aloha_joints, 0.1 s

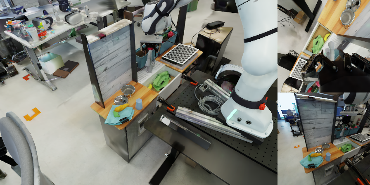R joints -12 41 0 -101 -1 143 44, 642 -130 212, -1 0 -100, 81 59 -1, 65. Camera -13 716 898, 48 -53 -70, -74 -67 0
[-0.208, 0.719, 0.006, -1.761, -0.026, 2.489, 0.760, 0.77]

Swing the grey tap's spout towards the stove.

[-0.243, 0.789, 0.008, -1.728, -0.018, 2.530, 0.740, 0.78]
